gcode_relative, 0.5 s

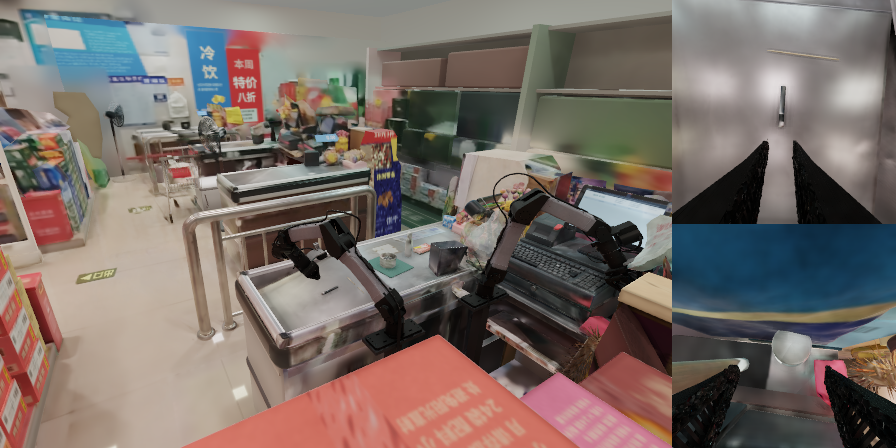R -361 -512 177, -64 -11 -76, -9 99 -7, 90. L 423 313 74, 1 -58 -81, -100 -4 2, 28. Camera -743 891 836, 80 -47 -37, -50 -87 0

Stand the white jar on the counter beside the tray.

T1 G91 G1 X-14.6 Y4.3 Z-13.2 A-0.1 B0.2 C-1.7 S91.3
T2 G91 G1 X0.0 Y0.0 Z0.0 A0.0 B0.0 C0.0 S28.6
